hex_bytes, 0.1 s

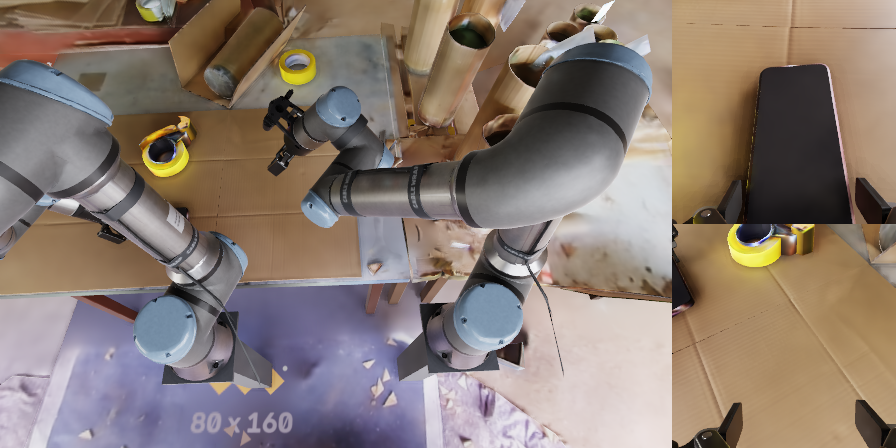R -155 778 593, -51 82 25, 44 -1 90, 87. L -539 912 473, 57 82 7, 12 0 -99, 88. Camera 928, -1 89 45, 100 1 0

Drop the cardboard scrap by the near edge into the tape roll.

8008008008008008000008078017F2800800800000
